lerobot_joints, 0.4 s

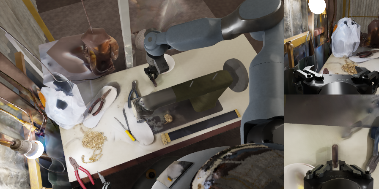R joints -143 -40 83 89 -15 30 -51, 467 -307 20, 0 0 -100, 34 94 0, 16. L joints 125 -82 -37 -134 -9 -6 6, 292 221 112, 95 -11 -30, -12 -99 0, 103. Camera 142 62 939, 30 -27 -92, -67 -74 0
{"right_j1.pos": -142.6, "right_j2.pos": -39.5, "right_j3.pos": 82.9, "right_j4.pos": 88.9, "right_j5.pos": -15.0, "right_j6.pos": 30.0, "right_j7.pos": -51.4, "right_grip.pos": 15, "left_j1.pos": 125.3, "left_j2.pos": -82.0, "left_j3.pos": -37.0, "left_j4.pos": -133.6, "left_j5.pos": -9.1, "left_j6.pos": -5.5, "left_j7.pos": 5.7, "left_grip.pos": 100}

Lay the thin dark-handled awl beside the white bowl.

{"right_j1.pos": -141.5, "right_j2.pos": -40.7, "right_j3.pos": 80.8, "right_j4.pos": 88.4, "right_j5.pos": -14.1, "right_j6.pos": 29.6, "right_j7.pos": -50.5, "right_grip.pos": 26, "left_j1.pos": 125.3, "left_j2.pos": -82.0, "left_j3.pos": -37.0, "left_j4.pos": -133.6, "left_j5.pos": -9.1, "left_j6.pos": -5.5, "left_j7.pos": 5.7, "left_grip.pos": 100}
